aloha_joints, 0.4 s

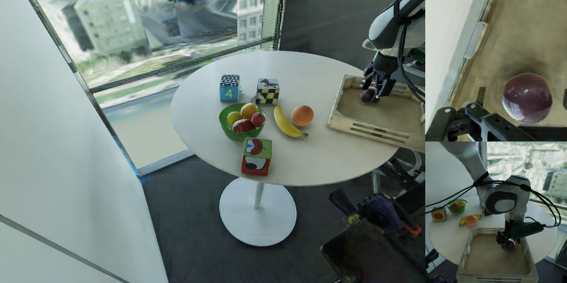R joints -15 32 -12 -120 13 151 -92, 518 -257 25, 0 0 -100, -85 53 0, 88. Camera 143 532 513, 66 -23 -71, -42 -91 -9
[-0.253, 0.560, -0.201, -2.098, 0.225, 2.643, -1.612, 1.00]

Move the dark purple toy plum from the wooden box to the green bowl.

[-0.258, 0.556, -0.198, -2.095, 0.226, 2.628, -1.616, 0.54]
